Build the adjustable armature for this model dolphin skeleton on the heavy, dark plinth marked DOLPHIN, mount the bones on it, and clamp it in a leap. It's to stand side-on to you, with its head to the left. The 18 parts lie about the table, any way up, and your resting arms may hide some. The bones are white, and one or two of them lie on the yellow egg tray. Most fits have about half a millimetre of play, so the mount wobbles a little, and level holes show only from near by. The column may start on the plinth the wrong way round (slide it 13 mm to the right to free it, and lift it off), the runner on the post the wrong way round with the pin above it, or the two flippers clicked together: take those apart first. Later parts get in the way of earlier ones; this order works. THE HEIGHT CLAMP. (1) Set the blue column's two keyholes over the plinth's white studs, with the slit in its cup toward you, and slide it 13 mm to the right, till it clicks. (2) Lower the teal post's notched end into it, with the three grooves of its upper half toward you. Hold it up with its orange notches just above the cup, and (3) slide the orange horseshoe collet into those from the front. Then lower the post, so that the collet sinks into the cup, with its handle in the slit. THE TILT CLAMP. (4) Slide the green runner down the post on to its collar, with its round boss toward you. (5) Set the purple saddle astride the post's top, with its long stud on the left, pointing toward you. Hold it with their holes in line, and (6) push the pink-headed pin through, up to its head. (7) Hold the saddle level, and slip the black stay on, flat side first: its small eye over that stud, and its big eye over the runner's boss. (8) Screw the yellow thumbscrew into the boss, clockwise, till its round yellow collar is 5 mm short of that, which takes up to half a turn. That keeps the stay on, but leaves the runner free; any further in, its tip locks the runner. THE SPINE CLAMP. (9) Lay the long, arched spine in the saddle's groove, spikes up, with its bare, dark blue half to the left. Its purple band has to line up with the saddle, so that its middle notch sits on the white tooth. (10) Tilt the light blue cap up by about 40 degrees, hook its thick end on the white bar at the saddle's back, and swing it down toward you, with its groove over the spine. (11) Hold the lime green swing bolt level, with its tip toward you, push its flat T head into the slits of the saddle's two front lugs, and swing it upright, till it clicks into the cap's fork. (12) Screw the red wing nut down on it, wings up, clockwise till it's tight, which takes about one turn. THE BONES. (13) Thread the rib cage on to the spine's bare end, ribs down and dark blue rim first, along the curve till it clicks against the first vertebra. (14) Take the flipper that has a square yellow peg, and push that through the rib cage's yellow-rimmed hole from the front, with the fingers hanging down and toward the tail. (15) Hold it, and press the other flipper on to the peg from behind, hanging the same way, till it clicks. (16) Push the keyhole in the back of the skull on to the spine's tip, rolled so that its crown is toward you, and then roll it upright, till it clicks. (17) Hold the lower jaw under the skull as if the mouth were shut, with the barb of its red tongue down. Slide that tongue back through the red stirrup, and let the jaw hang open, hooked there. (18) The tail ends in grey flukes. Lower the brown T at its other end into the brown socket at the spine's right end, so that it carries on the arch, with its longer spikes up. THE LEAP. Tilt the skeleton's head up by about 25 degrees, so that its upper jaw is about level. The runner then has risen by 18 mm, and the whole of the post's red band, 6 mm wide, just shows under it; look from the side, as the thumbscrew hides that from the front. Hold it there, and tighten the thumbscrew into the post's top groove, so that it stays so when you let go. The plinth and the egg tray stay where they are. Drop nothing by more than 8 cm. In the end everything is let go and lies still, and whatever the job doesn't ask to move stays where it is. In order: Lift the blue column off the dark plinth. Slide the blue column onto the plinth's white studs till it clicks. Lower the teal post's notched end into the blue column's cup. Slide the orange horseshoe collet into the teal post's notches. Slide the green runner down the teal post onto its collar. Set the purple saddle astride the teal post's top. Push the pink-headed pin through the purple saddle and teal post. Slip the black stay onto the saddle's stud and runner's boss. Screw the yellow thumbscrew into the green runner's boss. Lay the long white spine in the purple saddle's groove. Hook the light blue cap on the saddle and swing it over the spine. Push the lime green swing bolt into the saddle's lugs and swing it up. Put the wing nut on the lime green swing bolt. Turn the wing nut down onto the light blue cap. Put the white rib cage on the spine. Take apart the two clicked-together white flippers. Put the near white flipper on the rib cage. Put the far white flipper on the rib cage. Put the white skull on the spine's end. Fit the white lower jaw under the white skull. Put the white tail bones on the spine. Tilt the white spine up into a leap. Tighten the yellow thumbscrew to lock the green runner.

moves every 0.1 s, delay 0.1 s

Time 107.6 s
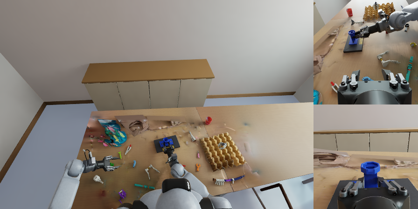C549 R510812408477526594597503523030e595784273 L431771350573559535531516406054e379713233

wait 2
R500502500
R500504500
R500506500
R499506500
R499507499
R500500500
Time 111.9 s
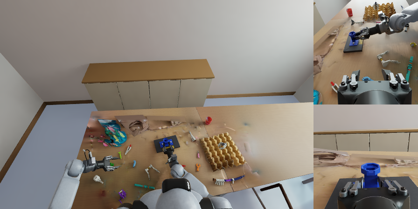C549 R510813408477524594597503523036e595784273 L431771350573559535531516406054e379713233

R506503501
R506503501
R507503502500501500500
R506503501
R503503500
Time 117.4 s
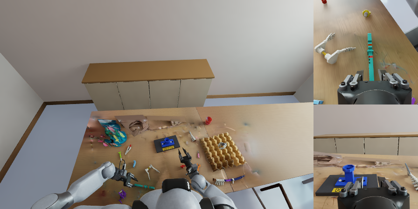C549 R542799384473524593596504527036e627761250 L459813323556583494483504402036e373700264

R524482482500497501500
R525482482501497501500e522463483
R523483481e520460484
R526484482500498501500
R525483482
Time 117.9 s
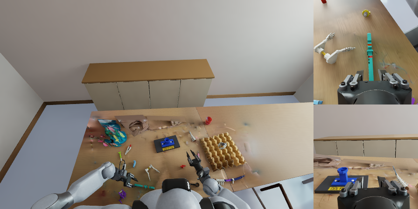C549 R556791375470523593595505530036e640741243 L459814322556583494483504402036e373700264

R525484482500497500500
R524484481499497500500
R524485481e508450491
R523486481500497501500e495472465
R528485482
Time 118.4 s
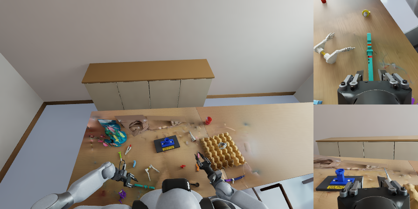C549 R570783366466523591594506534036e648714241 L459814322556583494483504401036e373700263

R532484483500499500500
R528485484
R519490490
R514493491500499500500
R513493491
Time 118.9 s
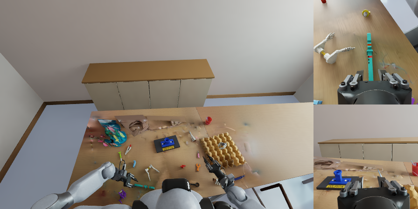C549 R582777359464523590593506536036e641708222 L459814322556583494483504401036e373700263

R515493492
R511494493
R508496494
R506497495500499500500
R505498496
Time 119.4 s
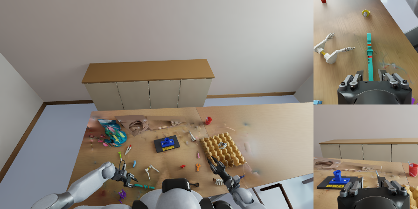C549 R587774356463523590593506537036e638705216 L459814322556583494483504401036e373700263

R505498496
R504498496
R504498496
R504498496
R503499497
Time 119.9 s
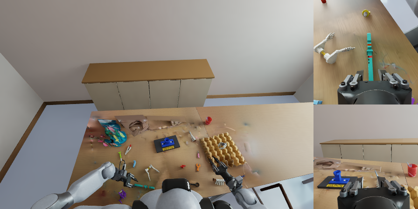C549 R590773354463523590593506537036e636704214 L459814322556583494483504401036e373700263

R501500498
hold
R499500498
R499500498
hold
hold
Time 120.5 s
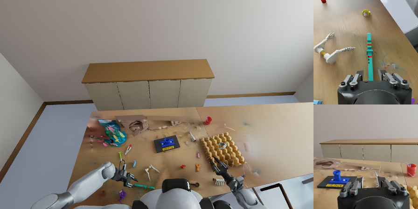C549 R591772354463523590593506537036e636704213 L459814322556583494483504401036e374700264

hold
L504508499
L508514499499500499500
L506511497
L504509499
L505509500
L505509498
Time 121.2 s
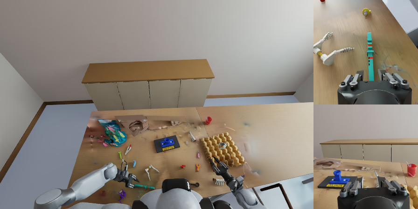C549 R590772354463523590593506537036e635704213 L462818322557582493483503401036e374700269

L502506499
L502504499
L502505500
L503505500
L503506500
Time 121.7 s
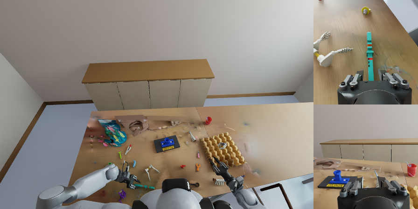C549 R590772354463523590593506537036e635704213 L464821321557582493483503401036e374700273

L503506500
L501504499
L500502500500500500464
L499501501500500500464
L499500501500500500475
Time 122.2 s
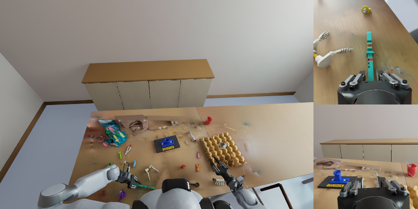C549 R590772354463523590593506537036e635704213 L465823321557582493483503401018e375700275

L500500501500501500489
L500500501500501500489
L500500501500500500489
hold
hold
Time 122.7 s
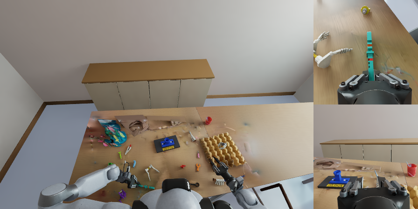C549 R590772354463523590593506537036e635704213 L465823321557582493483503402012e375700274

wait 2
L500488500
L500476500
L505471505503503499490
L508473509505505499490
L511479515510508500490
L514484520514512500490
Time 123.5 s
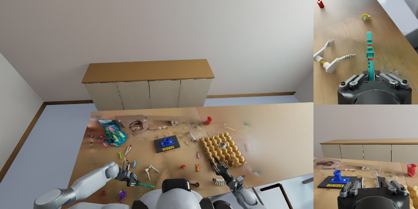C549 R590772354463523590593506537036e635704213 L465813323556583494479507403012e374700269

L517486521514514500490
L517487521514514500490
L517486522515514500490
L517487521515514500490
L517486521515515500490e502503511
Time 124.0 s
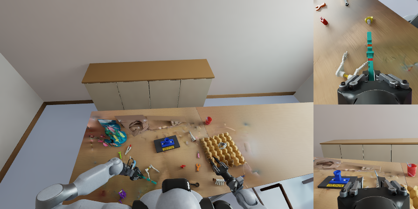C549 R590772354463523590593506537036e635704213 L472807334555584503457531415012e375699275

L516487521514514500490e502503511
L517487521514514500490
L517488520515514500490
L517487521515514500490
L516487520514514500490
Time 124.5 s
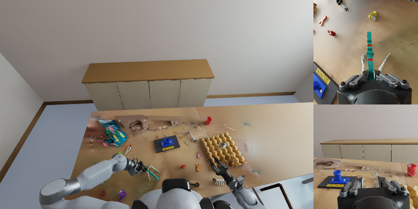C549 R590772354463523590593506537036e635704213 L480801345556582511438550439012e376698281

L516487522515514501490
L515488523515514501490
L516487522514514500490
L514487523514513500490e503504511
L514487523515513501490e503505510
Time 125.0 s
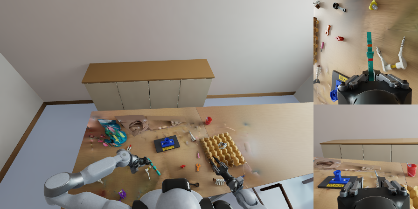C549 R590772354463523590593506537036e635704213 L488795355559579518426561471012e378697288

L515488521514513500490
L516488521514514500490
L514489522514514501490
L514489522514514501490
L514489522515513500490
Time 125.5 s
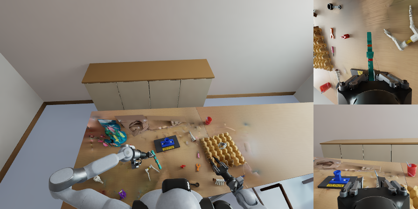C549 R590772354463523590593506537036e635704213 L495789366563574524423563507012e380698294

L514489522515513500490
L514489521514513501490
L514488522514513501490e506506514
L515488523514513501490e507507514
L515489523514513500490
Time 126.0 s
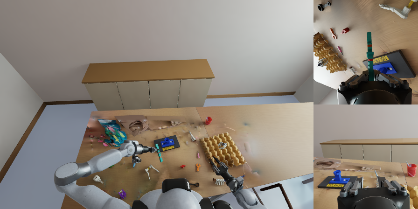C549 R590772354463523590593506537036e635704213 L502784376569568527428556542012e383699301

L514489522514513500490
L513489523514513500490
L514488524515513501490
L513488525515512501490
L514487524514513500490
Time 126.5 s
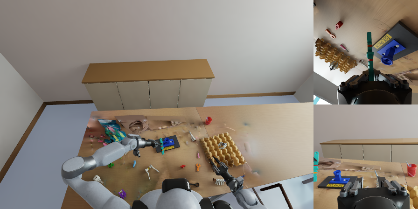C549 R590772354463523590593506537036e635704213 L509779386575561526442540571012e388700309

L514487525515513500490
L513487526515513501490
L513487524515512501490
L513486525515512500490e514505517
L512488523513512500490e514506516
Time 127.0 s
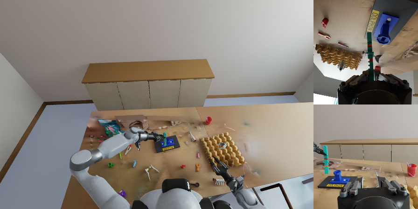C549 R590772354463523590593506537036e635704213 L515774397580556522462518591012e395699318

L511490521511510500490
L509492517509507500490
L505495509505504500490
L503502505503502500490
L503506504503502500490
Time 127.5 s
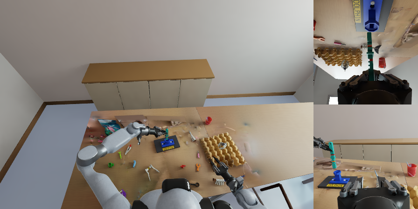C549 R590772354463523590593506537036e635704213 L519771404583552519476503597012e401701324

L503508503
L503507502501502500490
L503506502502502500490
L502506502
L502505502502501500490
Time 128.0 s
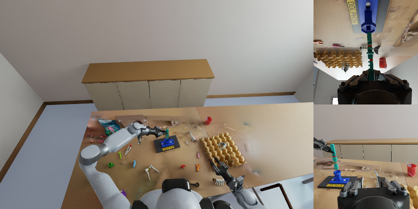C549 R590772354463523590593506537036e635704213 L520775405583552519478500598012e402702326

L503505502
L502503501
hold
hold
hold
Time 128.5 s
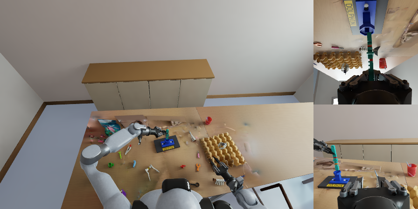C549 R590772354463523590593506537036e635704213 L520776406583552519479499598012e403703326

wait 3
L501502499
L501504498
L501505498499501501490
L501506497
L500506498
L499506499
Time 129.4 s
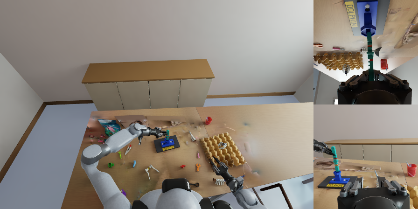C549 R590772354463523590593506537036e635704213 L521778405583552518480499598012e404704327

L499504499
hold
hold
hold
L499503500
L499505500499499500490
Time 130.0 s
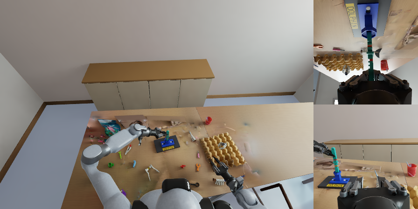C549 R590772354463523590593506537036e635704213 L520779405583553518480499598012e404704327

L499507500
L500507500
L500507500
L500507500
L500506500
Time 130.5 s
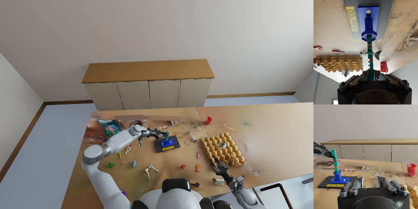C549 R590772354463523590593506537036e635704213 L520782405583553518479500598012e404706327

L500506500
L500505500
L500505500
L500505500
L500507500
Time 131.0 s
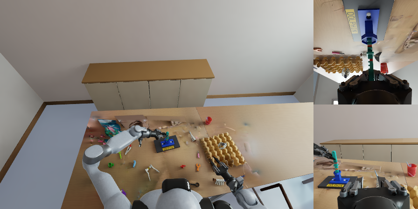C549 R590772354463523590593506537036e635704213 L520784405583553518479500598012e405707327

L500505500
L500505500
L500505500
L500507500
L500505500
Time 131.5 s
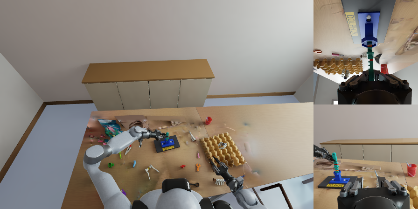C549 R590772354463523590593506537036e635704213 L520787405583553518479500598012e405708328

hold
hold
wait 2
R494513495496505500500
R488526490493511500500
R485524488494509500500
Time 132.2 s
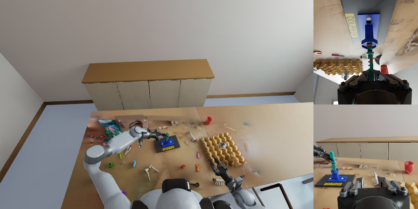C549 R590776353468527591595506531036e635704213 L520788405583553518479500598012e406708328

R484523488494510500500
R486527488492513500500
R483522489493509501500
R483522490494509500500
R484528488493512499500e499531503
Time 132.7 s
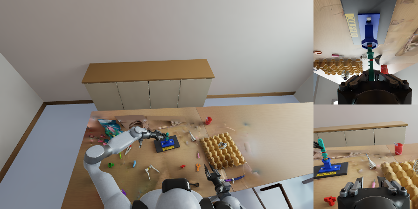C549 R584790347490539592599507508036e635710213 L520788405583553518479500598012e406708328

R483523489494509501500e495530500
R484522490494509501500
R485527488493512499500
R484522490494510501500
R485521491494509501500
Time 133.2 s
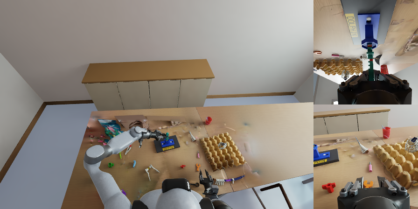C549 R578802342506549587599506490036e631726213 L520788405583553518479500598012e406708328

R488522491494510499500
R487522492495509500500e467540489
R491515495497506501500
R496513500498504500500
R499512504498503499500
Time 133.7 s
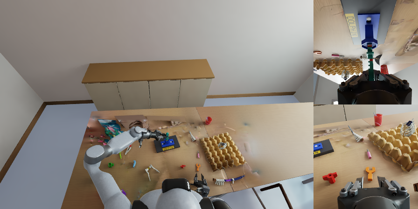C549 R573811339518556581597504476036e619743209 L520788405583553518479500598012e406708328

R500512505498503500500
R500510504
R500508503499501500500
R500507502499501499500
R500506503
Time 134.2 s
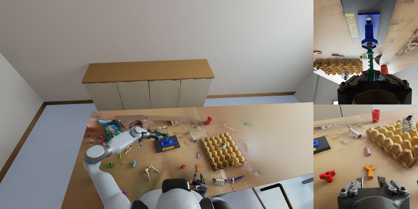C549 R573816341521557579596504472036e615749211 L520788405583553518479500598012e406708328

R500507503499502500500
R500507502
R500505501
R501503500
hold
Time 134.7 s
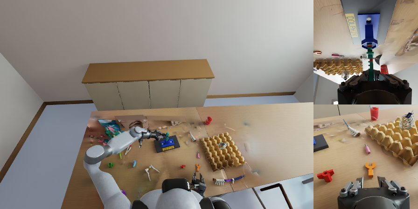C549 R573818342523558578595503470036e613753212 L520788405583553518479500598012e406708328

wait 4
R502505507500501498500
R504509512500502497500
R503507510
R503506508
R503507508
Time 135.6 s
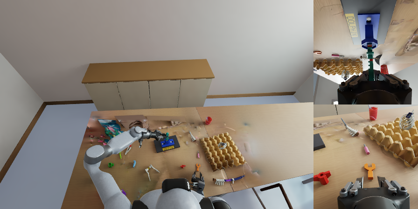C549 R574821346525557578595501469036e611757214 L520788405583553518479500598012e406708328

R503506508
R502504504
R501503504
R501503504
R502503505
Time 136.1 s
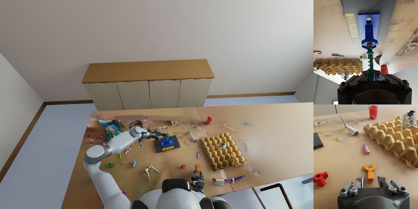C549 R575823348525557578595501468036e611759216 L520788405583553518479500598012e406708328

R502504505
R502504505
R501503503
R501501501500500499463
R500500501500500500463
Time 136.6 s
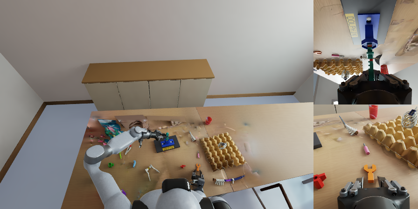C549 R576824350526557578595501468031e610760217 L520788405583553518479500598012e406708328

R500501500500500500475
R500501499500500500487
R500501499500500500487
R500501499500500500487
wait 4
R500489500
R499478500
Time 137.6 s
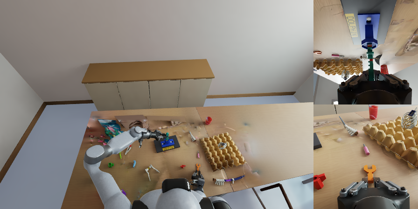C549 R576824350526557578595500468014e610760218 L520788405583553518479500598012e406708328

R495470505501499500490
R490471509502497500490
R480478516502494500490
R472486520502492500490
R468489522502492501490e493518517
